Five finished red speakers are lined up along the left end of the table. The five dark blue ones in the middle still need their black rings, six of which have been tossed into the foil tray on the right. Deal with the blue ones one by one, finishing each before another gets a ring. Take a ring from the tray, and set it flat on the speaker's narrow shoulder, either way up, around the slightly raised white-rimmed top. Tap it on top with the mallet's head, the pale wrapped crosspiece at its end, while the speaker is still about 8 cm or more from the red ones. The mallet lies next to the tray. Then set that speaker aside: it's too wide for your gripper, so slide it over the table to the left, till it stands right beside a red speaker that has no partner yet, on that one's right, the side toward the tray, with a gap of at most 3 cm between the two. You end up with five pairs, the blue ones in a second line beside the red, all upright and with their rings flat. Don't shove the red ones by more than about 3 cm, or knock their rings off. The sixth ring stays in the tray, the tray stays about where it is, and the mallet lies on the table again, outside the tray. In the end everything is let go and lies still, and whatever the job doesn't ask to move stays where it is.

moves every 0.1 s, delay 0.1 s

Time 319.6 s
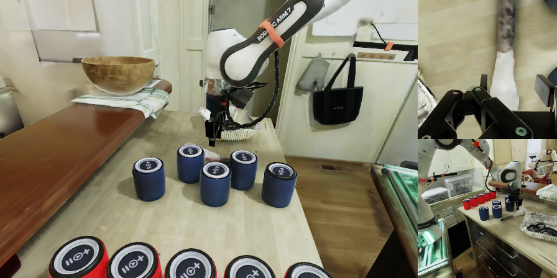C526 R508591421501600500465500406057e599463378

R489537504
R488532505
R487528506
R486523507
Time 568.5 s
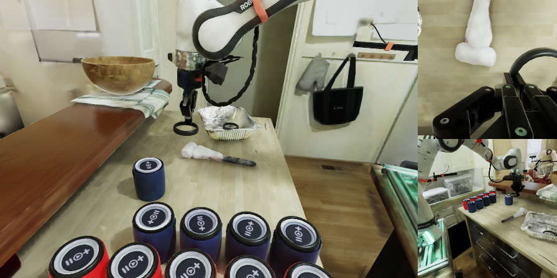C526 R483569413496600508484507401004e593465371

R470506475498503499496
R469506473498503499496
R466505469498503499496
R470505475498504499496
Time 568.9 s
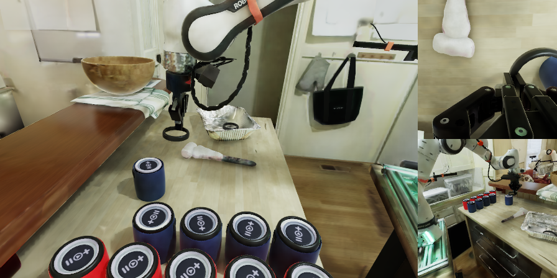C526 R477569403496600506485506401004e590468369

R470509474498504499496
R471512476498504499496
R472513477498503499496
R473513479498503499496
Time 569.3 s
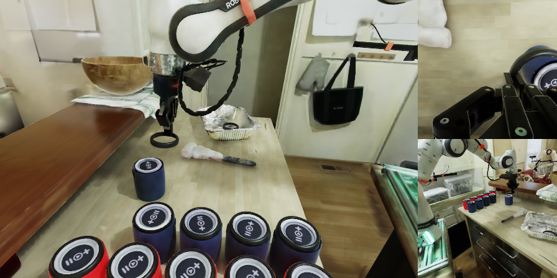C526 R470570394496600505485504401004e587472366

R477512484498504499496
R480513489499504499496
R483514493499504499496
R486514496499504499496
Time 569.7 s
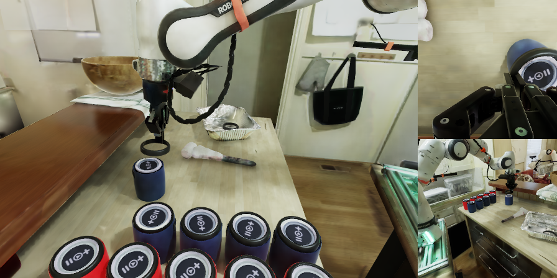C526 R466572388496600504485504401004e584475365

R487513497499503499496
R488512497499503499496
R488512497499503499496
R489512496499504499496
